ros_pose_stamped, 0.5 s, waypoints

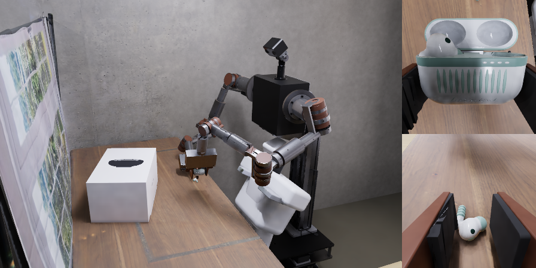R 458 8 28, 16 90 -42, 99 -15 6, 23. L 491 171 127, -6 -38 -92, -99 17 0, 61. Camera 1037 1672 915, -33 -88 -34, -94 35 0
right_pose: {position: {x: 0.4584, y: 0.0082, z: 0.0277}, orientation: {x: -0.626, y: -0.562, z: -0.425, w: 0.333}}
right_gripper: {position: 0.0234}
left_pose: {position: {x: 0.4914, y: 0.1708, z: 0.1275}, orientation: {x: 0.632, y: -0.750, z: 0.127, w: 0.150}}
left_gripper: {position: 0.0615}

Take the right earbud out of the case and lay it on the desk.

right_pose: {position: {x: 0.4582, y: 0.0009, z: 0.0330}, orientation: {x: -0.626, y: -0.562, z: -0.425, w: 0.333}}
right_gripper: {position: 0.0261}
left_pose: {position: {x: 0.4900, y: 0.1650, z: 0.1333}, orientation: {x: 0.632, y: -0.749, z: 0.131, w: 0.148}}
left_gripper: {position: 0.0500}
